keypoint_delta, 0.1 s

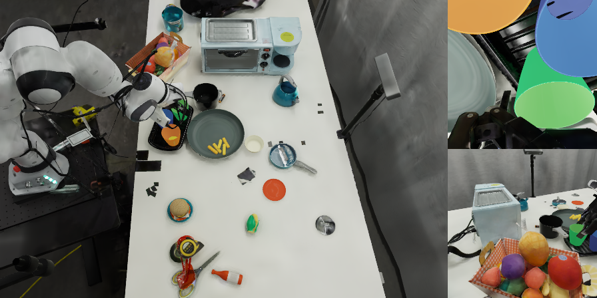R -184 1140 791, 25 91 32, -78 0 62, 88. Camera 1207, 1 89 46, 100 -1 0

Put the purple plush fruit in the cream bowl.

R495472494499501501499501500
